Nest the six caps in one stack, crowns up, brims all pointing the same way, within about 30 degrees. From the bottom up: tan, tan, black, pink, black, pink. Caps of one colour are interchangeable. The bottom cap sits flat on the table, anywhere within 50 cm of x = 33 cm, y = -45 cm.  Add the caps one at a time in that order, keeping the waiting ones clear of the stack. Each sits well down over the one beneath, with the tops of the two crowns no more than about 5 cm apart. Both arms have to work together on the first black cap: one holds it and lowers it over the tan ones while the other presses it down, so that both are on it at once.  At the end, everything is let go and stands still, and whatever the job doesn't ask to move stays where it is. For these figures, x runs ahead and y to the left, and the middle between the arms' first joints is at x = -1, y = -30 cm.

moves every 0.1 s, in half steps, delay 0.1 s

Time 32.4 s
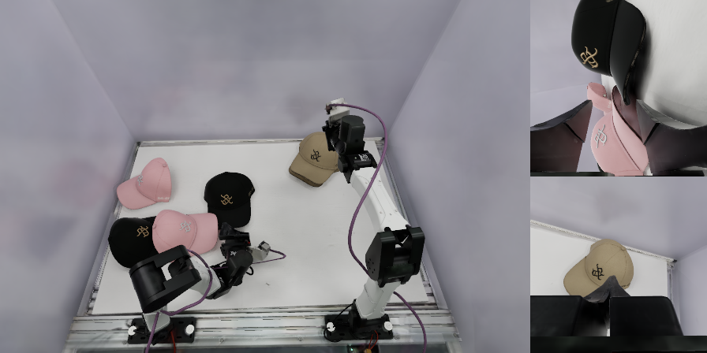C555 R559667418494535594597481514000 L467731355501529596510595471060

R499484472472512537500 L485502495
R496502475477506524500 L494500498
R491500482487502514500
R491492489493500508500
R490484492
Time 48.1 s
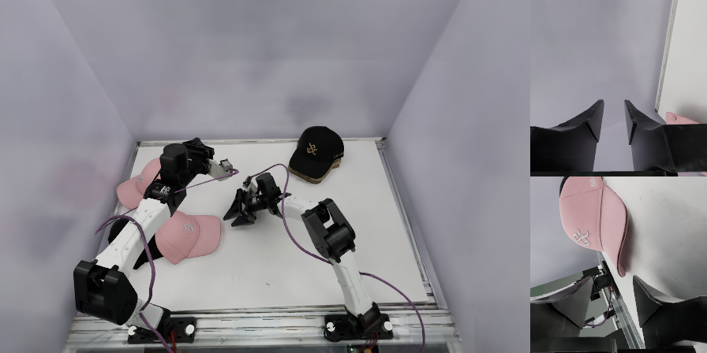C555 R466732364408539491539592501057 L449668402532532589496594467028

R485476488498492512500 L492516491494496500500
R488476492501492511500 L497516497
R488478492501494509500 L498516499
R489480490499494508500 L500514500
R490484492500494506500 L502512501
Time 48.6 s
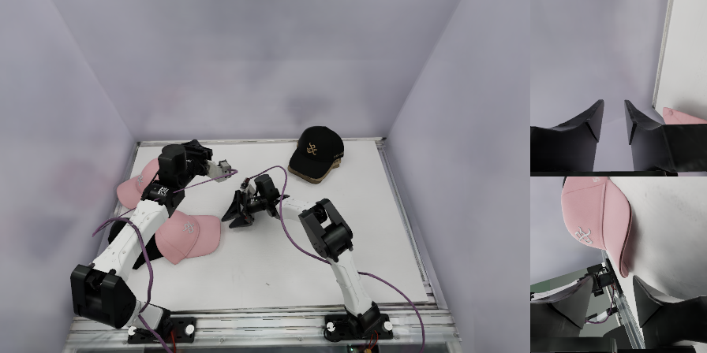C555 R465731363407536489536593500057 L448668400530534589496594465028

R492488493501494504500 L502508501
R495492496 L501504503
R498496499
hold
hold
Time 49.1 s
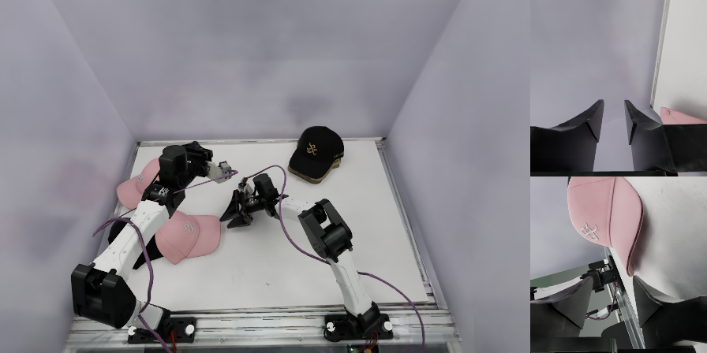C555 R463729362407533486533594501057 L448670400530535589497593464028

hold
hold
hold
hold
hold
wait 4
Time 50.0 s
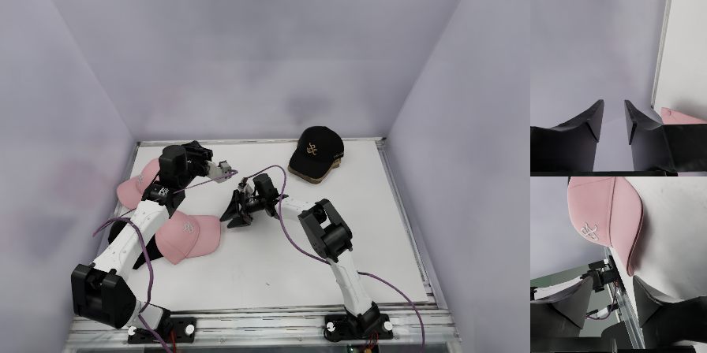C555 R463729361407533486533594501057 L448669400530535589497593465028

hold
R499510496500502500500
R499516489
R500524483499508502500
R498534474499514502500
R488534473497516503500
R475518481501518504500
R455496495506516506500
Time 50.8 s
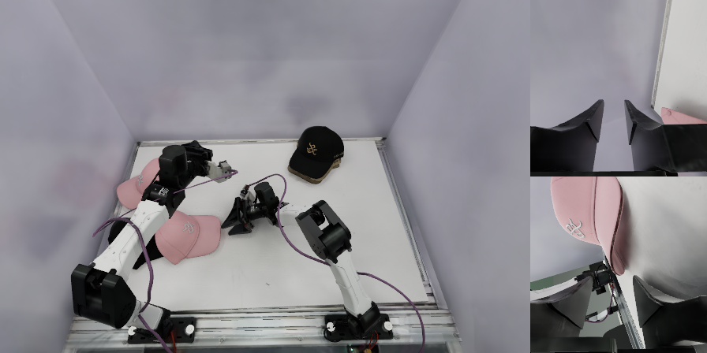C555 R463735357406533488534594499057 L448669400530535589497593465028

R445496500504512506500
R450500504501510503500
R455502508499508502500
R470494513501508503500
R482488515503508503500
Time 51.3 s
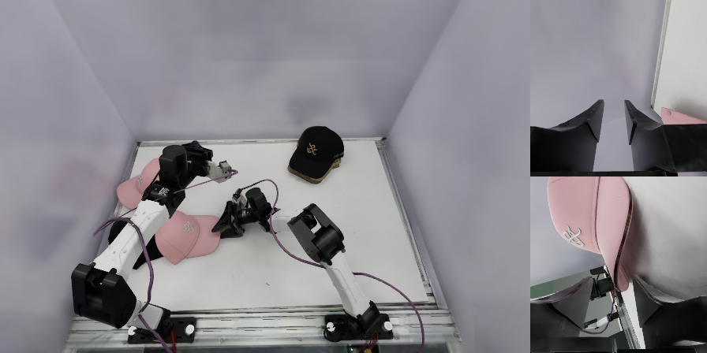C555 R455736355406532491532595499057 L448670400530535589497593464028

R489490513501508503500
R492492510501508503500
R492492510501506503500
R493490508503506503500
R494492506
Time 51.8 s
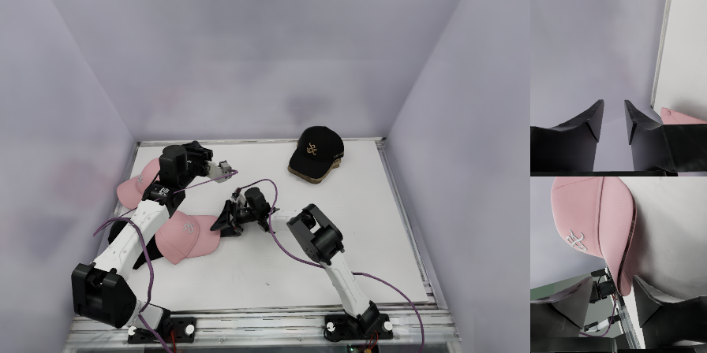C555 R454735356405532493532595499057 L448670400530535589497593464028

R494494504
R497496501
hold
hold
hold
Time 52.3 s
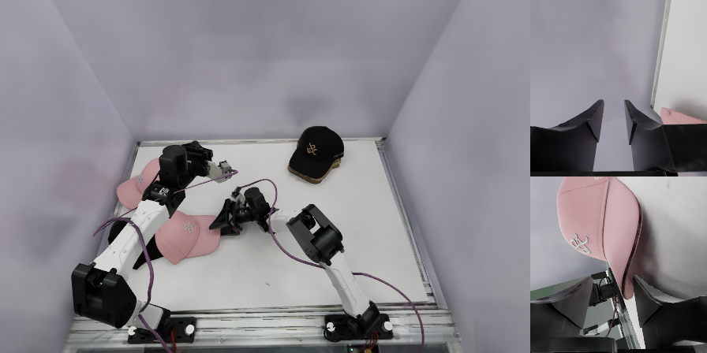C555 R453734357405531495531595499057 L448670400530535589497593464028

hold
R501500498498500499460
R503500499498500499460
R503500499498500499460
R503502499500500500481
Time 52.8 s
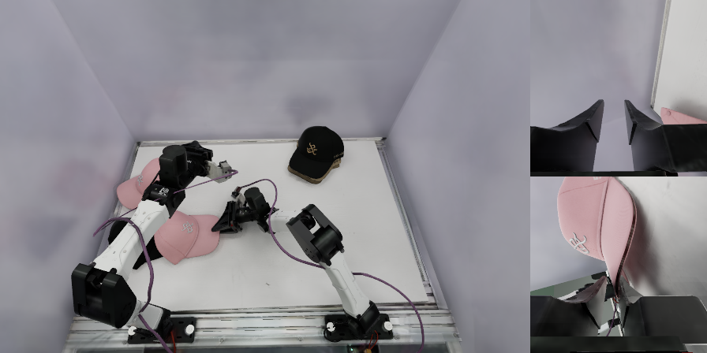C555 R453734357405531495531595499013 L448670400530535589497593464028

R503502499500500500487
R503508499497500497491
R505512498494502494492
R505514498494502494492
R505514498494502494492
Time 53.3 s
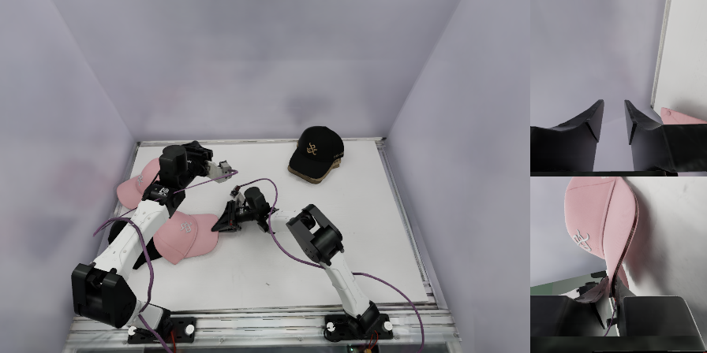C555 R453733357404528495528596502009 L448670400530535589497593464028

R515492499494508492492
R523470500494514492492
R545440505498530493492
R561416514502544494492
R574418525508558501493
R580424538514568507494
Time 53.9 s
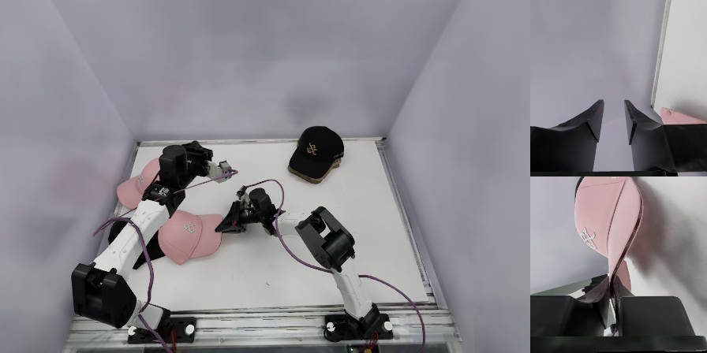C555 R459726354405532504532595498006 L448670400530535589497593464028

R586438553519576513500
R585428565526580522500
R586416576531582526500
R588404581535584529496
R589390586538584532496
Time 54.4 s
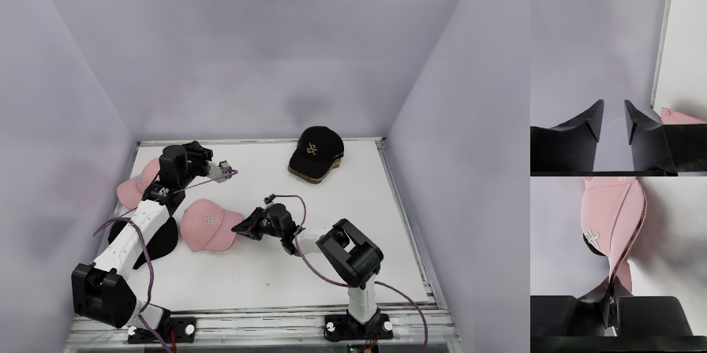C555 R475724354416535541533593487005 L448670400530535589497593464028

R590378584540584533496
R587366585541584533496
R588358581541582533496
R587352581540582533496
R587356574538580532496
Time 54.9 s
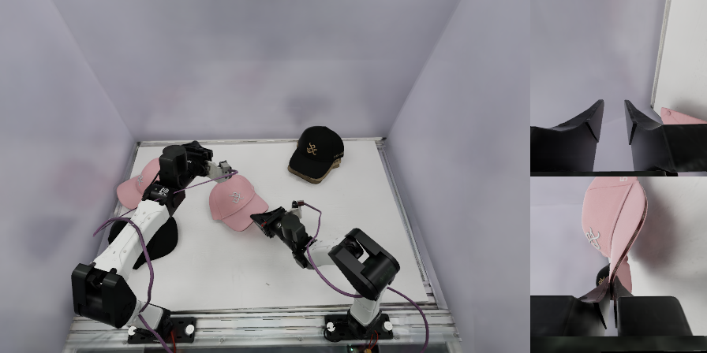C555 R493719365445529579525595483005 L448670400530535589497593464028

R588362577534580531496
R592370578533580528496
R592372584529580527496
R588366589529580525496
R588364594528580524496
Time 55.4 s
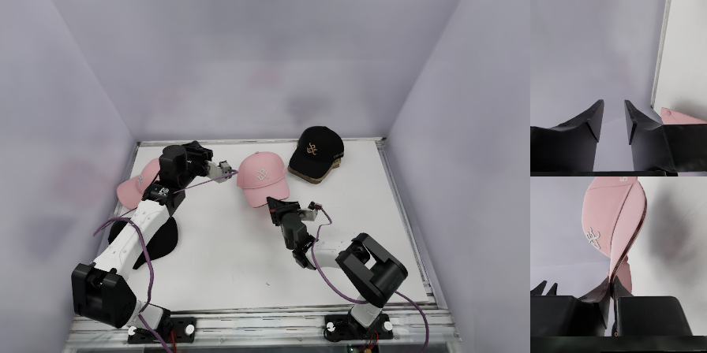C555 R508709377485519597515597483005 L448670400530535589497593464028

R592374595524582521496
R597396599521582518496
R600418604516584514496
R600448602513578511496
R597462599514570509496
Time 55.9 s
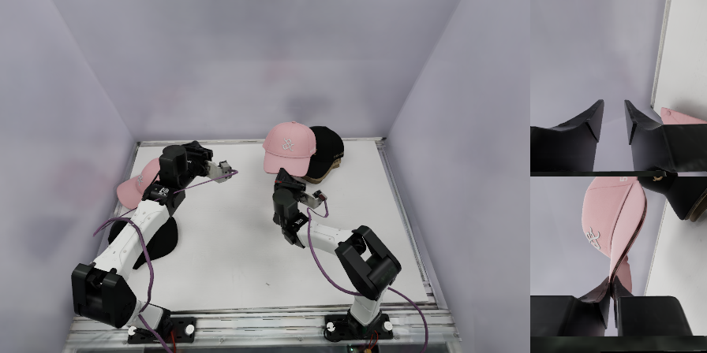C555 R521692395529510595503599489005 L448670400530535589497593464028

R584472582516556510496
R572480567516544510496
R548476540516528510496
R528468522516518510496
R515462512516510510496
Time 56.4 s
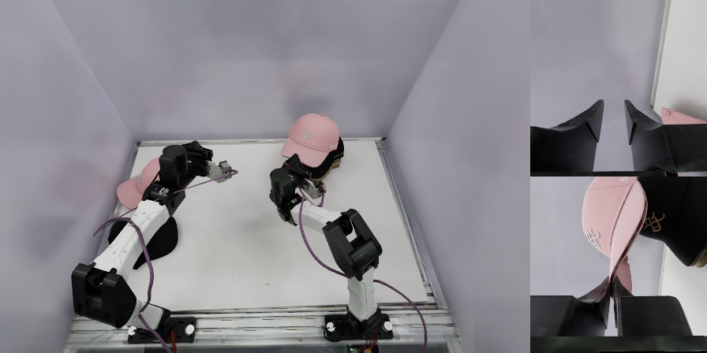C555 R533694408556508583501599489005 L448670400530535589497593464028

R509460510515506512496
R507464511515506512496
R507464511515504512496
R508466509514504509496
R506480506511502506496
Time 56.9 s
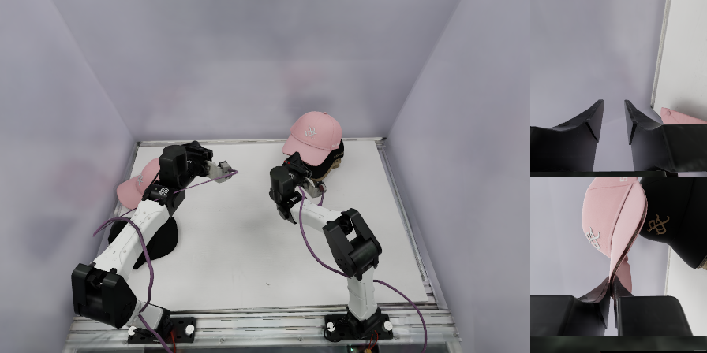C555 R534690408557507582498600493005 L448670400530535589497593464028

R505490504507502504496
R501494503
hold
hold
hold
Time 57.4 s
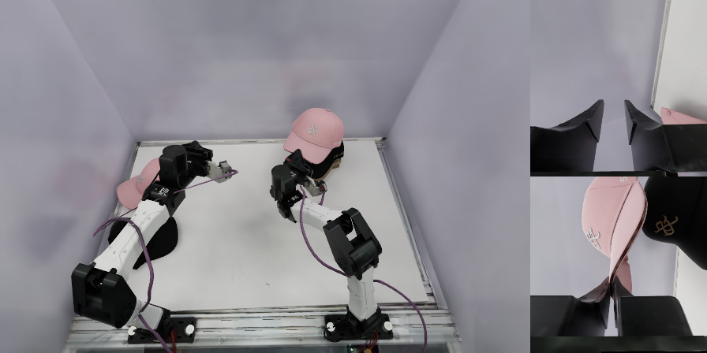C555 R535689409558505581496600496005 L448670400530535589497593464028

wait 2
R500522506501500498496
R502544513502500494496
R507570523504504489496
R514586528506506483496
R520584528506504483496
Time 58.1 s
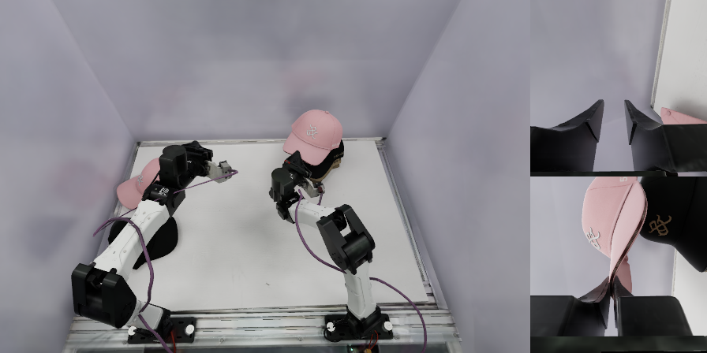C555 R535696412559503581498600498005 L448670400530535589497593464028

R523570525506504487496
R521544524508502494496
R517530525511498499496
R512526525509496499496
R509534524505494498496
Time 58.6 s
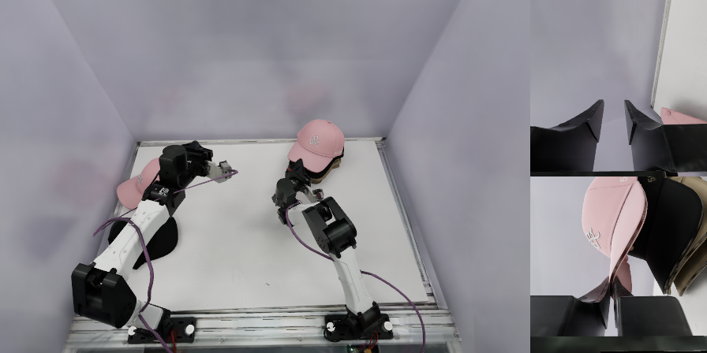C555 R540713416563498577503600499005 L448670400530535589497593464028

R504530520501494496496
R500526517499492496496
R499516510498494495496
R497512508496494494496
R496510505496494494496
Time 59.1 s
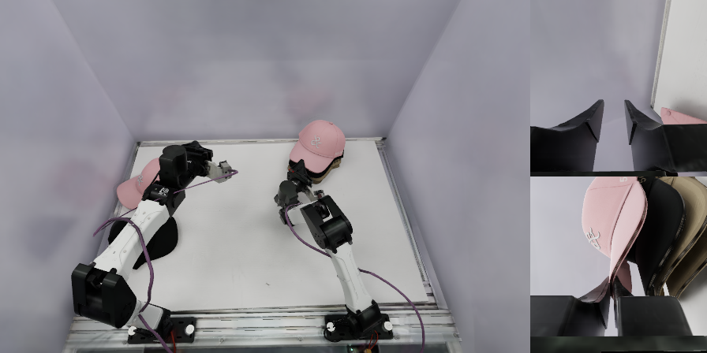C555 R542717419563496577502600503005 L448670400530535589497593464028

R494508504496494494496
R494508504494494494496
R494508504494494494496
R494508504496494494496
R495508502495496496496
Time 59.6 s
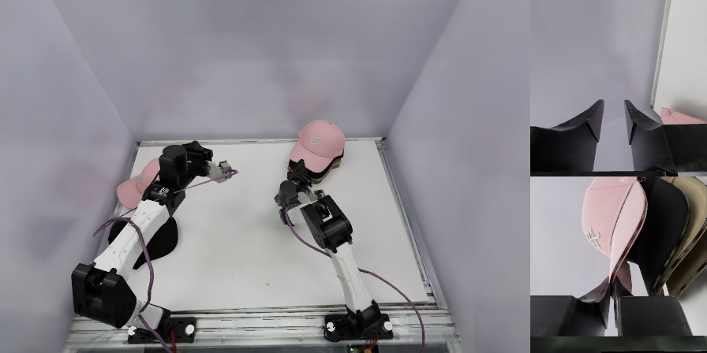C555 R542717419562496578503600503005 L448670400530535589497593464028

R496508501497496497496
R498506499
R498506499
R499506497
R499504497
